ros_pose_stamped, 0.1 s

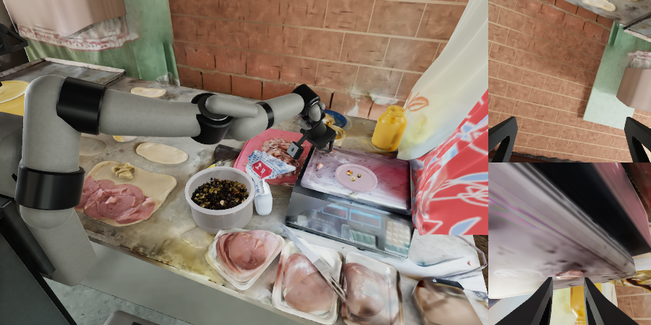R 546 -574 136, 39 -39 -83, 70 72 -1, 25. L 273 257 444, 94 5 -35, -16 94 -29, 89. Camera -285 -588 681, 75 26 -61, 33 -94 0
right_pose: {position: {x: 0.5455, y: -0.5740, z: 0.1363}, orientation: {x: 0.357, y: 0.888, z: -0.114, w: 0.266}}
right_gripper: {position: 0.0252}
left_pose: {position: {x: 0.2732, y: 0.2568, z: 0.4435}, orientation: {x: -0.151, y: 0.807, z: -0.075, w: 0.565}}
left_gripper: {position: 0.0889}

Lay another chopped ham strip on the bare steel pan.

right_pose: {position: {x: 0.5481, y: -0.5722, z: 0.1379}, orientation: {x: 0.354, y: 0.888, z: -0.111, w: 0.270}}
right_gripper: {position: 0.0385}
